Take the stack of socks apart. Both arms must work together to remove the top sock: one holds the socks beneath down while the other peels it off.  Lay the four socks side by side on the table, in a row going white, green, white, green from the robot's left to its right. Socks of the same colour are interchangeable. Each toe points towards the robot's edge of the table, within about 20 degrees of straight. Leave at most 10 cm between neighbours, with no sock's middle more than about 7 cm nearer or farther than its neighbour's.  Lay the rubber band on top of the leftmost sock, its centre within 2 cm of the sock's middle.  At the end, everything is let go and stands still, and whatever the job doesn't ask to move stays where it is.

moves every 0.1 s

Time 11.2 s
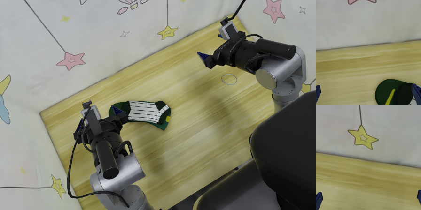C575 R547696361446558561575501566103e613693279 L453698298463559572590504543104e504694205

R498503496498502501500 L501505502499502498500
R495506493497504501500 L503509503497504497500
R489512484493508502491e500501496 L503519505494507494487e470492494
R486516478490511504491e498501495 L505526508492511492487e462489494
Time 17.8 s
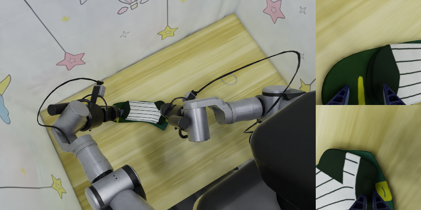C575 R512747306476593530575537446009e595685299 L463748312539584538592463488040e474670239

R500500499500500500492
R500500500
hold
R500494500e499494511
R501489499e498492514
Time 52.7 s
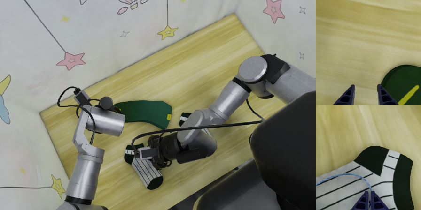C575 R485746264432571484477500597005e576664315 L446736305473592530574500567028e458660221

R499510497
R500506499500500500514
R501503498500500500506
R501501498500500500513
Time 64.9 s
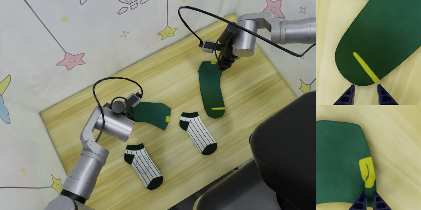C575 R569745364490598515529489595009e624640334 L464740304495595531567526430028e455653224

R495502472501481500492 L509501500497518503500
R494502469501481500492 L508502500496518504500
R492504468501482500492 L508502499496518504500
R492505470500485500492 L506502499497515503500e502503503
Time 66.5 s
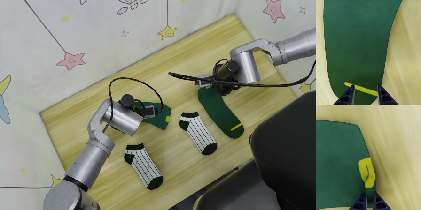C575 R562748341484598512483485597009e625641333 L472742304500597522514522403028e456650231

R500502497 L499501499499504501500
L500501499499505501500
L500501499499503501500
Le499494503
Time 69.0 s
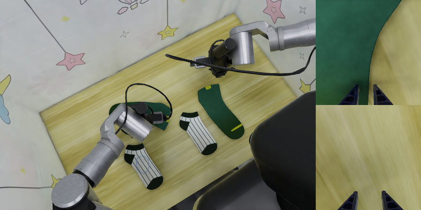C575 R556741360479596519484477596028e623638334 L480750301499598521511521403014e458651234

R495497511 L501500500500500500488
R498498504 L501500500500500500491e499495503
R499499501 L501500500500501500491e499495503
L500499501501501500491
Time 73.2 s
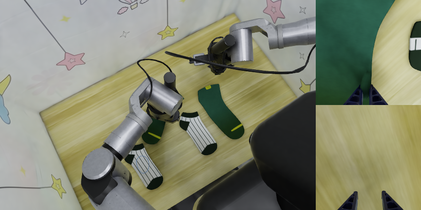C575 R555740362478596520484476596028e622638335 L511743300510599499597490476010e472659249

L512502491500482496492
L511502489500481497492
L510502488500481497492e497515483
L509502487500482497492e497516481
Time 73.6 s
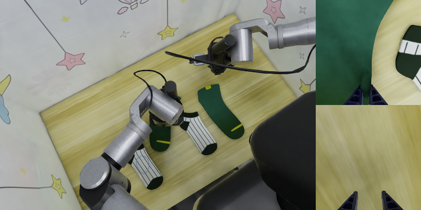C575 R555740362478596520484476596028e622638335 L515744296514599502599486504010e471663243

L509502485500481498492
L508501485501481498492
L509502484501482498492
L508502483501482498492
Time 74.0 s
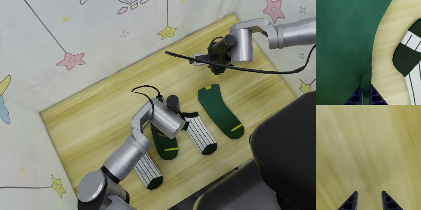C575 R555740362478596520484476596028e622638335 L519745289515599507594484531010e469667235

L508503483501482498492
L506504486501484498492
L505503490501489498492
L503503492501491499492
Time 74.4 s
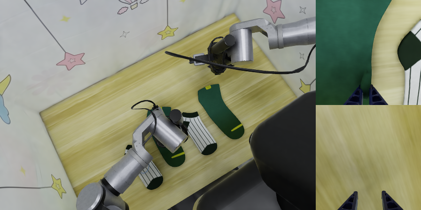C575 R555740362478596520484476596028e622638335 L521746284515598511585482550010e468671228

L503503493501492499492
L503503494501493499492
L502502495501494499492
L502502495500494499492e504508490
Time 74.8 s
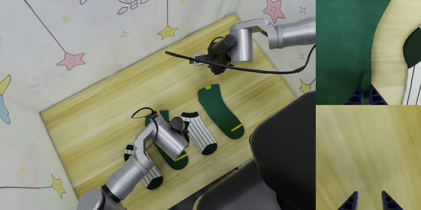C575 R555740362478596520484476596028e622638335 L522748281515598513579480558009e469673224

L502502496500494499492e504508490
L503502496501494499492
L502501497501496500492
hold
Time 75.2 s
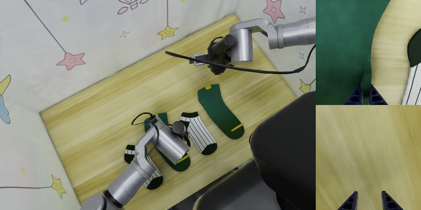C575 R555740362478596520484476596028e622638335 L523748280514598515575480563009e470675221

hold
hold
hold
L500500500500500500514
L500500500500500500509
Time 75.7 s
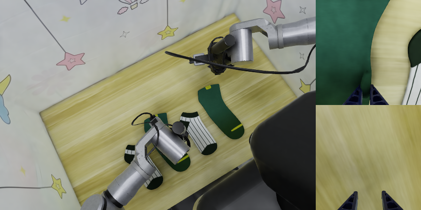C575 R555740362478596520484476596028e622638335 L522748280514598515575480563011e470675221

L499500500500500500507
hold
hold
hold
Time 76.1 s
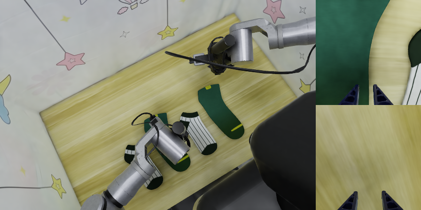C575 R555740362478596520484476596028e622638335 L522748279514598515575480563018e470675221

L500498500500500500510
L500496500500500500510
L499489501500500500507
L497482502
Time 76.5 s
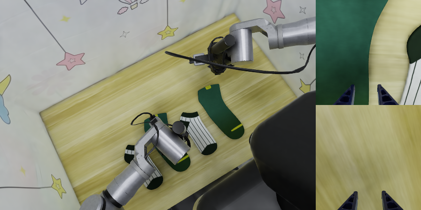C575 R555740362478596520484476596028e622638335 L522746279514598514575480563028e469674221

L485480508503499502500
L474482513504498504500
L467489515504498506500
L466494516505499506500
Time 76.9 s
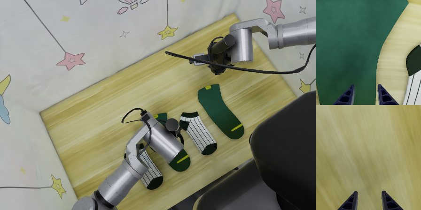C575 R555740362478596520484476596028e622638335 L512740284508598519575481563028e465670221

L465497516505498506500
L475499510503498504500e497498494
L476499510503498504500e498499494
L470500512503498504500
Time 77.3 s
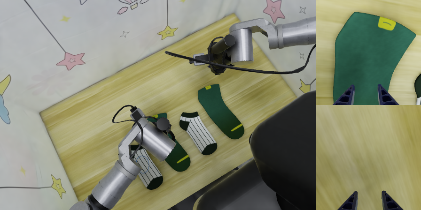C575 R555740362478596520484476596028e622638335 L502739288502597525576482563028e463668219

L463499516504497506500
L474499511503497504500
L475499510503498504500
L468499513504498505500
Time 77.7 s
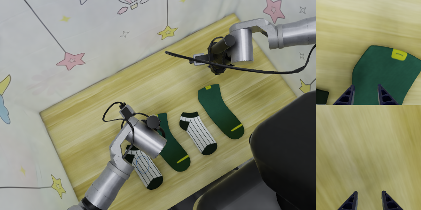C575 R555740362478596520484476596028e622638335 L491738293495595530575484564028e461666217

L462498515505497506500
L474499510503498504500
L477499508502498504500
L476499510503499504500
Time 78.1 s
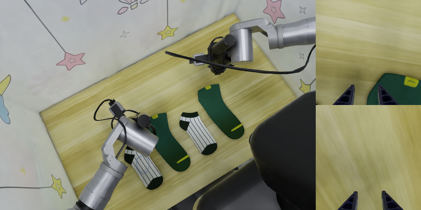C575 R555740362478596520484476596028e622638335 L480737297489593534575485565028e459664216

L475499510503498504500e500501497
L480499507502498503500e501503497
L485500505
L488501504501499501500
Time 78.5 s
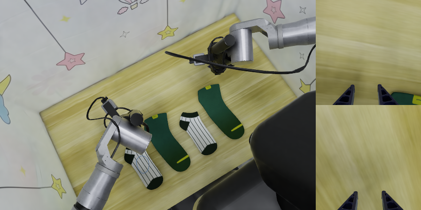C575 R555740362478596520484476596028e622638335 L474737300486592537575486565028e459664215

L490500504
L491500503501499502500
L491500503
L492500503
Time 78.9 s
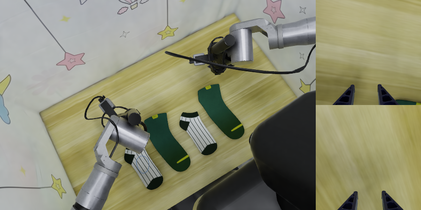C575 R555740362478596520484476596028e622638335 L471737301484591538575486565028e459664215

L491501502501499501500
L491500503
L493501501
L495500501
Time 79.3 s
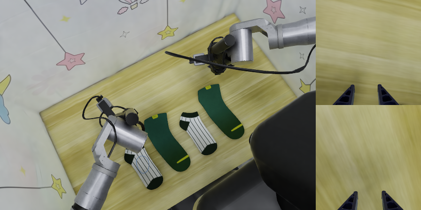C575 R555740362478596520484476596028e622638335 L469737302483591539575486565028e459663215

L497500501
L497500501
L497500500
L498500500
hold
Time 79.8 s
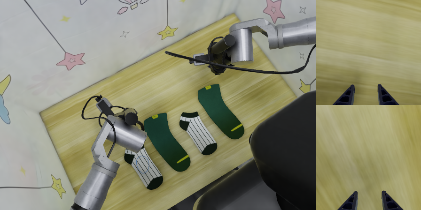C575 R555740362478596520484476596028e622638335 L468737302483591539574486565028e459663215

hold
hold
hold
hold
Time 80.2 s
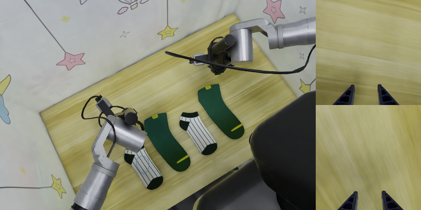C575 R555740362478596520484476596028e622638335 L468737302483591539574486565028e459663215

hold
hold
hold
hold
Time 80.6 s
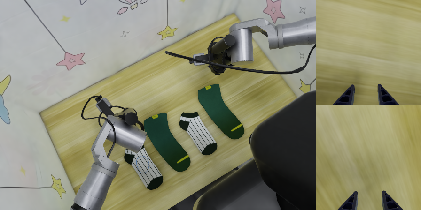C575 R555740362478596520484476596028e622638335 L468737302483591539574486566028e459663215

hold
hold
hold
hold
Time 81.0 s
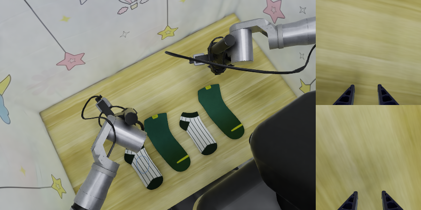C575 R555740362478596520484476596028e622638335 L468737302483591539574486566028e459663215

done
